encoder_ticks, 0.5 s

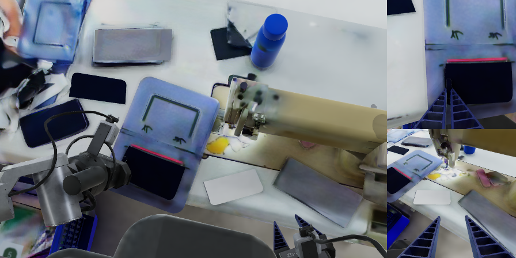R joints 44 -55 19 -136 0 11 -67, 208 -199 111, 71 41 -56, 50 -87 0, 45. L joints -9 60 -47 -127 21 58 32, 263 184 26, 38 -21 -90, -15 -97 16, 9. Camera 139 -15 1134, 21 5 -98, 21 -98 0
2552,1427,2267,499,2050,2172,1280,45,1946,2725,1511,607,2290,2703,2407,9

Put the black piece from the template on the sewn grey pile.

2552,1427,2267,499,2050,2172,1280,45,1794,2701,1556,468,2425,2925,2379,0
